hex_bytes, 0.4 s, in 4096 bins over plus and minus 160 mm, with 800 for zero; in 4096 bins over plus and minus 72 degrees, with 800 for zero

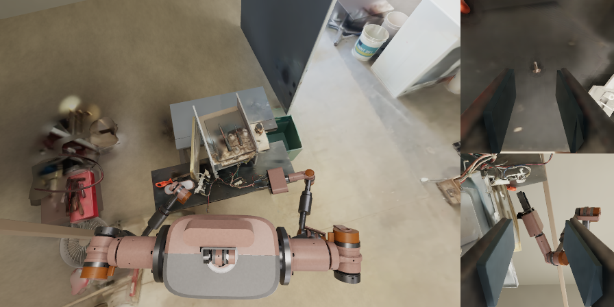R 132 1221 319, -97 20 -16, 12 -19 -97, 34. L -289 1288 321, -6 97 22, 97 0 24, 28. Camera 1353, -1 92 39, 100 1 0

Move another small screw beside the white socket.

8008008008008008009198307EB8638068047E7A3F
